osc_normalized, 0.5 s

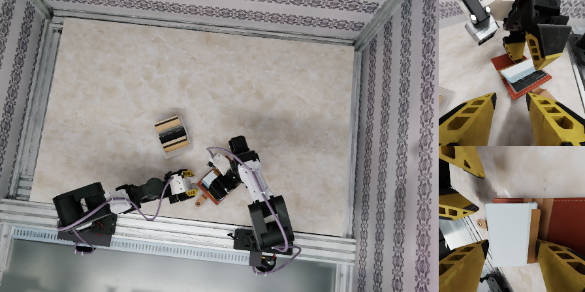R 170 -137 33, -31 44 -84, 67 -53 -52, 68. L 169 -43 42, 34 -83 -44, -93 -38 0, 45. Camera 55 -150 1451, 18 2 -98, 11 -99 0

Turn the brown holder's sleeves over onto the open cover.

[0.000, 0.000, 0.000, 0.000, 0.000, 0.000, -0.42, 0.046, -0.057, -0.004, 0.002, -0.004, 0.002, -0.08]
